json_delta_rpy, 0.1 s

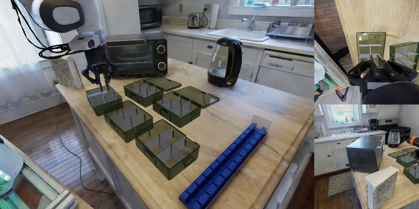R 406 -52 87, 0 -1 -100, 90 -44 1, 22. Camera 9 -560 384, 71 45 -54, 52 -85 -4

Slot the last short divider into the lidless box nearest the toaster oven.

{"arm": {"position": {"x": 2.3, "y": -11.1, "z": 0.0}, "rotation": {"roll": 0.0, "pitch": 0.2, "yaw": 0.2}}}
